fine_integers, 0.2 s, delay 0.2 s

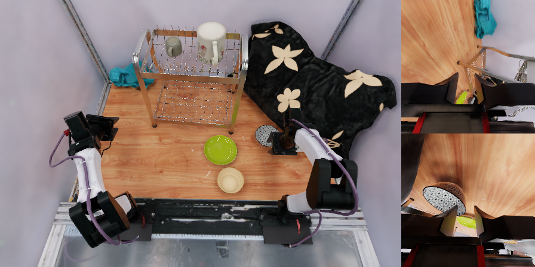R 282 -276 60, 25 0 -97, -97 0 -25, 44. L 313 376 188, 82 6 -57, 57 -21 79, 44. Camera -178 7 942, 51 2 -86, 2 -100 -2
28195,-27602,6040,-20860,20847,-2728,4378,31333,37628,18761,18405,15325,10155,4426

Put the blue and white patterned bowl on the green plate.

28103,-27562,6033,-20860,20848,-2728,0,31335,37629,18763,18400,15317,10169,4442
